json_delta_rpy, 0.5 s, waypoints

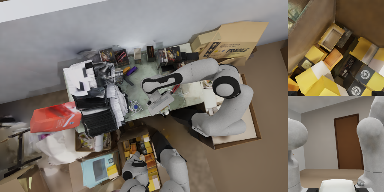R 303 -47 245, -98 19 2, 19 98 -9, 37. L 213 450 -22, -1 0 -100, 5 -100 0, 74. Camera 448 41 1137, 6 -7 -100, -74 -68 1

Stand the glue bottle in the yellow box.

{"right": {"position": {"x": 11.8, "y": -9.3, "z": -51.2}, "rotation": {"roll": 0.1, "pitch": -0.1, "yaw": -0.3}, "grip": 0.44}, "left": {"position": {"x": 0.0, "y": 0.0, "z": 0.1}, "rotation": {"roll": 0.0, "pitch": 0.0, "yaw": -0.1}, "grip": 0.94}}
